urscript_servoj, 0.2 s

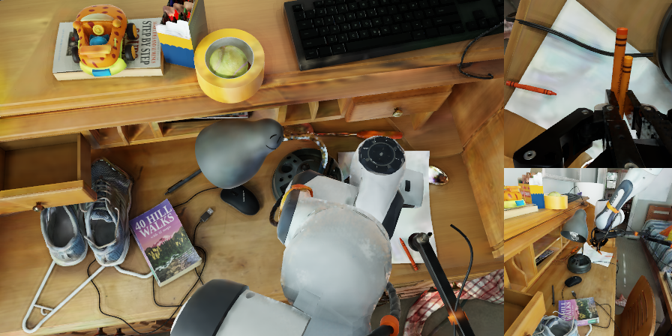R joints -21 33 -9 -117 -4 156 32, 522 -330 110, 2 -16 -99, 84 54 -7, 15. Camera 244 -69 1115, 36 -1 -93, -4 -100 0
servoj([-0.3727, 0.5790, -0.1598, -2.0438, -0.0764, 2.7274, 0.5526])
rq_move(213)

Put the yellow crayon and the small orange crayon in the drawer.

servoj([-0.2910, 0.4390, -0.1942, -2.2097, -0.1381, 2.7481, 0.5855])
rq_move(254)
